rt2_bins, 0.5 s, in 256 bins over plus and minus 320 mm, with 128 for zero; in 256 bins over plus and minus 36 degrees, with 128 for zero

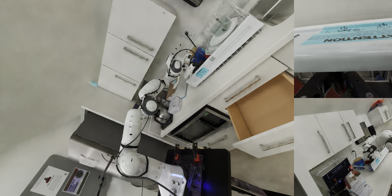R 808 -185 41, 9 -18 -98, -3 98 -18, 51. Camera -19 -764 544, 50 85 -16, 30 -34 -89

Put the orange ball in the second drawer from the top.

0 127 128 124 128 129 128 108
